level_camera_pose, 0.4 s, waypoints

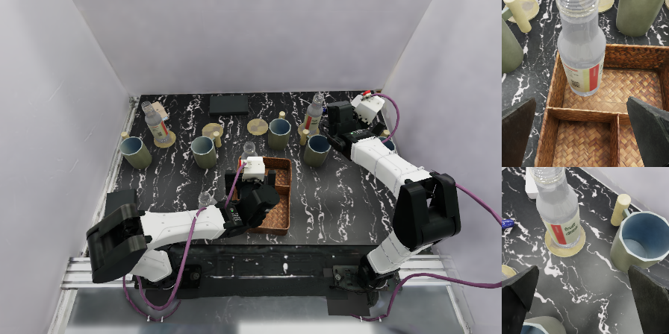R 355 672 540, 68 35 65, 69 -1 -72, 90. L -8 707 376, -2 27 96, 100 2 2, 90. Camera 853, -1 86 50, 100 1 0
R589668385568535565569499428090 L498677344498527596600502502090

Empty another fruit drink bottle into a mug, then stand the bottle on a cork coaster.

R589668385568535565569499428091 L498678349497526596600502502091
